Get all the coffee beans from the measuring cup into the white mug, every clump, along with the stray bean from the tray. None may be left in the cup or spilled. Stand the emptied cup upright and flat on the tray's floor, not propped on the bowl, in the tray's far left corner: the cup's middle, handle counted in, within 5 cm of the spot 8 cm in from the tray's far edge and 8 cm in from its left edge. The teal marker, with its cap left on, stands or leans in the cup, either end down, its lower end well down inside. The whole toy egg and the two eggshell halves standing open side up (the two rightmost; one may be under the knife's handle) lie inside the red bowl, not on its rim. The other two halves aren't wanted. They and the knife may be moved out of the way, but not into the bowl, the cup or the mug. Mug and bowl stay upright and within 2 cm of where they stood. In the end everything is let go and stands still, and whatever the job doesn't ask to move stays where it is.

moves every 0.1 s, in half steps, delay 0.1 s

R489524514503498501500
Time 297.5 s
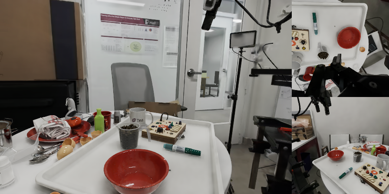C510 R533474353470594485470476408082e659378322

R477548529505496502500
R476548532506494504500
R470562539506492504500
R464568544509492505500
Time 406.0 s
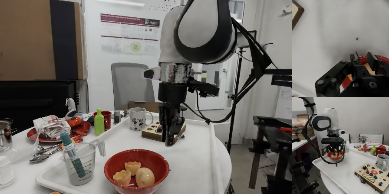C510 R515553358494600500524501403022e572393335

R497528504501492493500
R493528504501492493500
R489528505500492496500
R483526506500492496500
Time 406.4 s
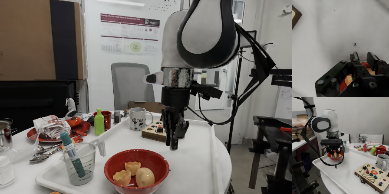C510 R518555358497600500526500403022e571394335

R479526508501492497500
R478526509501492497500
R477522507501494497500
R475516508500494500500
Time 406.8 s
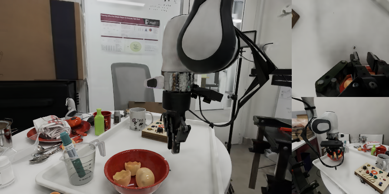C510 R520558357499600500526500404022e569396335

R472512507500494500500
R472508507500494500500
R472508507500494500500
R474508506500494500500
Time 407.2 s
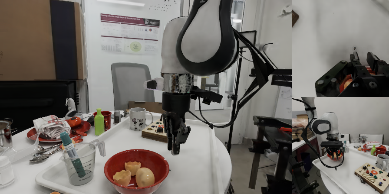C510 R520559358500600500527500404022e568397335

R480508505
R487508504
R495504503
hold
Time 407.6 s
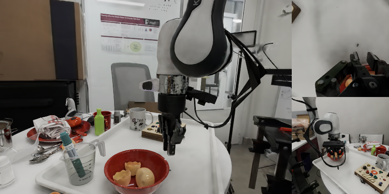C510 R517560358499600500529500404022e567398335

hold
R503498496
R502498499
R502498499
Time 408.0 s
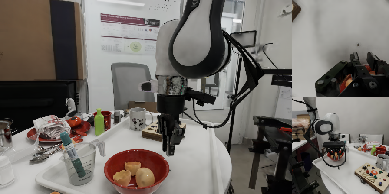C510 R516560359500600500530500405022e566399335

hold
hold
hold
hold
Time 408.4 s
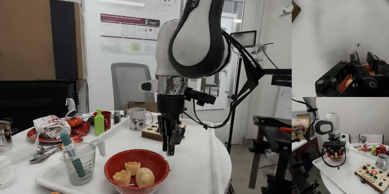C510 R516560359500600500529500404022e566399335

hold
R506520499
R508538498
R509550500
R505548502
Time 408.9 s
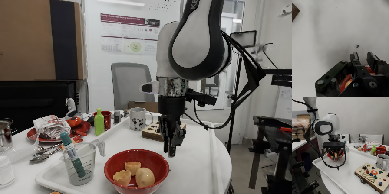C510 R518562358501600499529499404022e565400335

R495546504
R489542505
R487538504
R487534504
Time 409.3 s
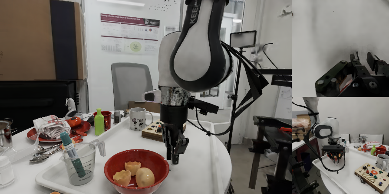C510 R520567358502600499529499404022e563403336

R487532504
R487524504
R486524503
R486524503
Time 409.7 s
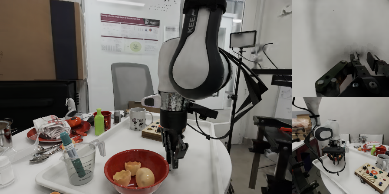C510 R520571358502600499529499404022e561406337

R487524502
R488520504
R488516504
R488512504
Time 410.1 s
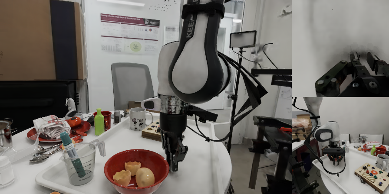C510 R519572358502600499529499404022e560408338

R487510502
R490508503
R494506501
R496504502
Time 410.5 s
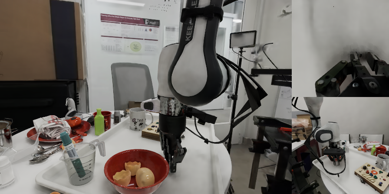C510 R518574359500600500529500404022e559409339

hold
hold
hold
hold
R502498499500500500478
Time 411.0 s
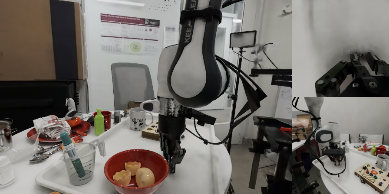C510 R518574359500600500529500404022e559410340

R502498499500500500478
R502498499500500500481
R502498499500500500490
hold
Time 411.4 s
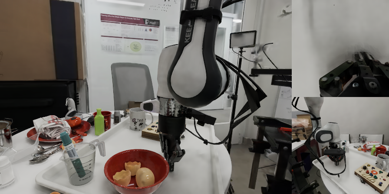C510 R518574359500600500529500404004e559409339

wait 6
R502462499500506500496
R502426499501510502496
R501380506501518502496
R504344509500526500496
R501334529498534501496
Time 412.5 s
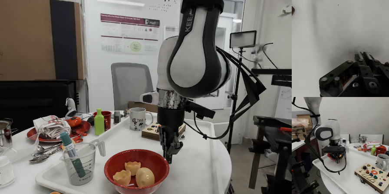C510 R516567361497600501525502403004e563404338

R496338546496542502496
R495378563496540502496
R495416572497538499496
R493450577499534498496
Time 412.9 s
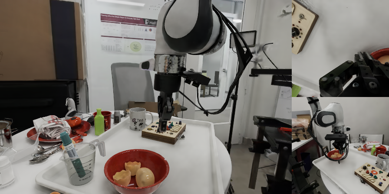C510 R512547368494600502510503401004e574391334

R492474557498524496496
R483486560498522496496
R475492568498524496496
R468496585498528496496
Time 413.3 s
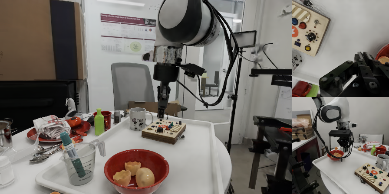C510 R511540379493600503495502400004e577389336

R474500573500522496496
R471504577500524496496
R468506580498526496496
R463504587499528498496
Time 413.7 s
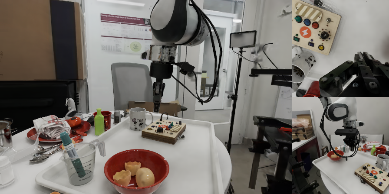C510 R508539391492600504484502401004e575391339

R467506574499522498496
R466506577499524498496
R465506578499526498496
R462504586497528499496
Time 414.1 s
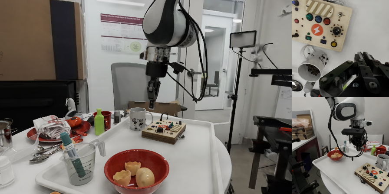C510 R504538402491599505474503404004e572395343

R466504572496524497496
R466504577496524497496
R465504582499524498496
R459504589499526498496
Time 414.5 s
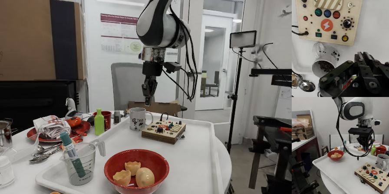C510 R501538414490599506463502407004e569399346

R466506572499522498496
R466506575498518496496
R464506580498518496496
R466506570496514497496
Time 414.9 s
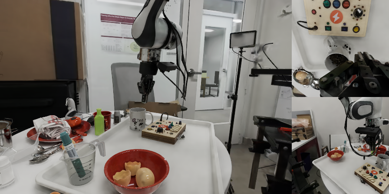C510 R497537425490599507455502411004e566404351

R465506578498512496496
R463508583498510496496
R467508565498508496496
R470520557498506496496
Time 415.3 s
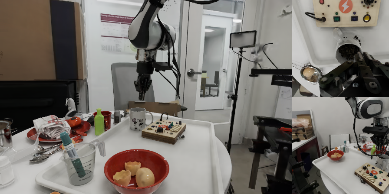C510 R493537436490599507451502413004e564409355

R473532549498504496496
R477542534498504496496
R479550521496504497496
R482554509
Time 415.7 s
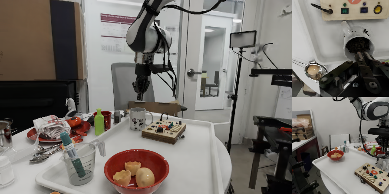C510 R491540443490599508450502413004e562415359

R484552503
R484548503
R484542503
R485534505
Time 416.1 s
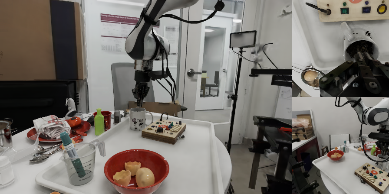C510 R491547443491599507450501414004e560420361

R485524505
R485520505
R485520505
R485522505
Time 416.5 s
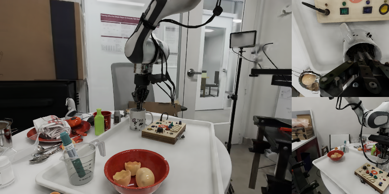C510 R491551443491599506450501414004e559423362

R487524504
R487524506
R487518506
R487512504
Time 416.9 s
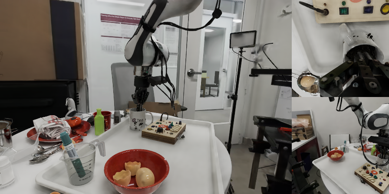C510 R491553443491599506450501414004e559425363

R487506504
R487504504
R487504504
R488504504
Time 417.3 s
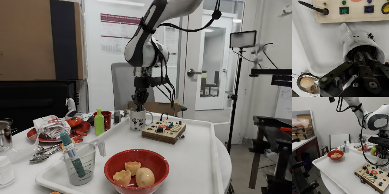C510 R491554443491599506450501414004e559425363

R490506503
R494506501
R496504502
hold
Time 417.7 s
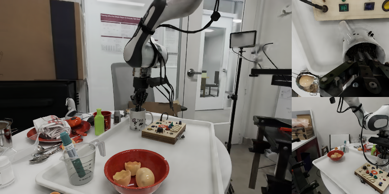C510 R490554444491599507450501414004e558426363

hold
hold
hold
R503498496
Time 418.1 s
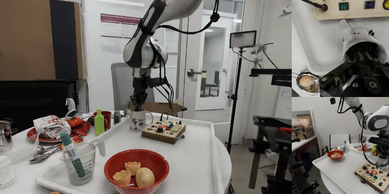C510 R489555444491599507449501414004e558427363

R503498496
R503498496
R503498496
R503498496
R503498496499500498516
R503498496499500498516
R501498497499500498515
R502498499501498497506
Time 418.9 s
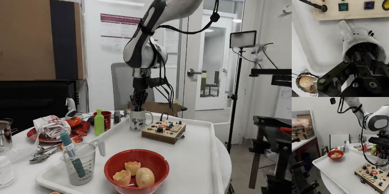C510 R489555444491599506449501414017e558427363

hold
hold
hold
hold
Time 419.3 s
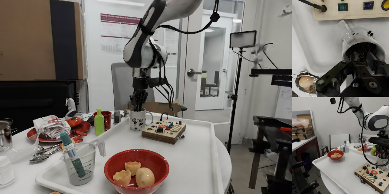C510 R489555444491599506449501414020e558427363

hold
R504498503
hold
R503468501
R500438500
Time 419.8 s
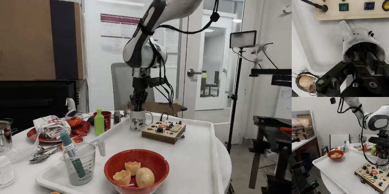C510 R489554444492599507450502413020e558426363

R507398492498502501540
R515370481498502501540
R535360463496502502540
R554362447496502502540
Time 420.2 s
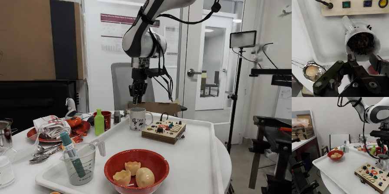C510 R488541446492599508450503414036e560420361

R564380435496502502540
R568398431496500500532
R554436442496500500523
R539468456496500502514
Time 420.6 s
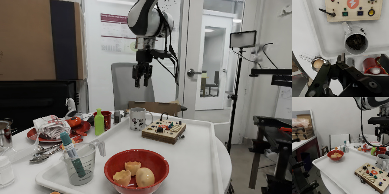C510 R494523441492599508450503414073e566405355

R526492472498500501505
R518504482
R513504489
R507502492
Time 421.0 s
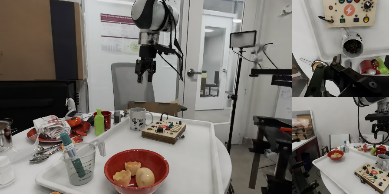C510 R498520437492600506449501414082e570400352

R505498496
R501496497
R500496500
hold
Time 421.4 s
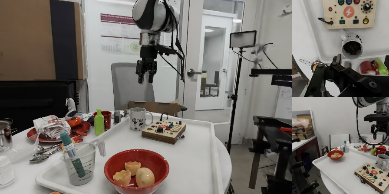C510 R498520436492599507449502414082e570399352

hold
hold
hold
hold
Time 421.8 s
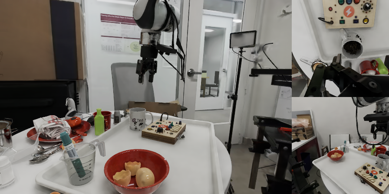C510 R498520436492599507449502414082e571399352

hold
hold
hold
hold
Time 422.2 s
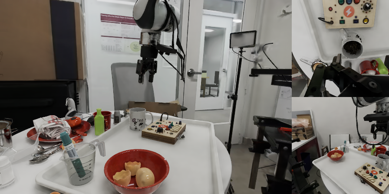C510 R498520436492599507449502414082e571399352

hold
hold
hold
hold
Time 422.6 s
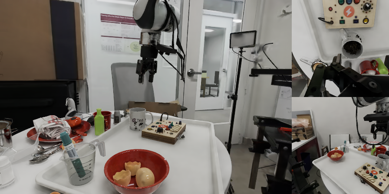C510 R498520436492599507449502414082e571399352

hold
hold
hold
hold
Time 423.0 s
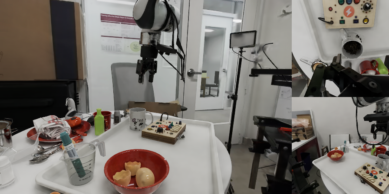C510 R498520436492599507449502414082e571399352

done
